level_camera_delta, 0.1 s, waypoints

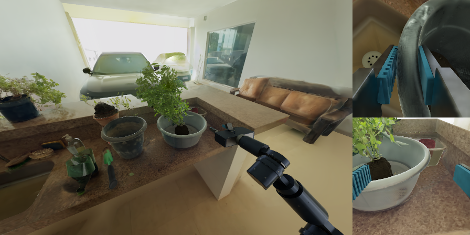R 239 380 527, -29 25 92, 95 0 30, 80. L -988 425 164, -43 64 64, 62 -31 72, 18. Base. Camera 618, 0 51 86, 100 0 0

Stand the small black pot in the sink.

R499499500499500500501 L478511489500493499482 B500500500
